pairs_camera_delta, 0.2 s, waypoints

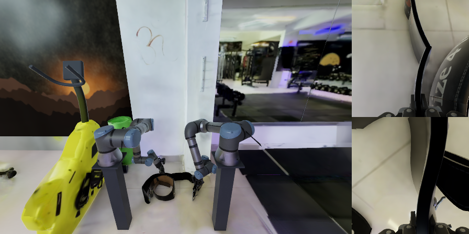R 195 689 1333, -28 95 10, 79 29 -55, 18. L -128 645 1519, 48 85 20, -5 25 -97, 9. Camera 1212, -2 -94 -34

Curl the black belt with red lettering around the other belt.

R: position x=-6 y=-5 z=+12 rotation rx=+0.1 ry=+2.0 rz=+0.7 grip=-18 | L: position x=+0 y=+0 z=+0 rotation rx=+0.0 ry=+0.3 rz=+0.1 grip=-9
